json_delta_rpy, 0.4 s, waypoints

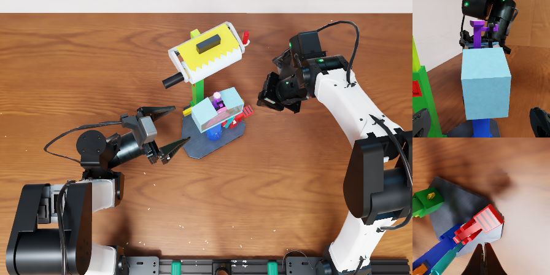R 408 -101 107, 13 49 -86, -21 -84 -50, 0. L 309 101 196, 44 -90 1, -90 -44 -5, 74. Camera 29 36 909, 33 0 -94, 0 -100 0

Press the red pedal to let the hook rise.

{"right": {"position": {"x": -2.5, "y": 2.6, "z": -3.0}, "rotation": {"roll": -0.4, "pitch": 0.7, "yaw": -0.2}}, "left": {"position": {"x": 0.0, "y": -0.2, "z": 0.4}, "rotation": {"roll": 0.1, "pitch": -0.2, "yaw": -0.2}, "grip": 0.82}}
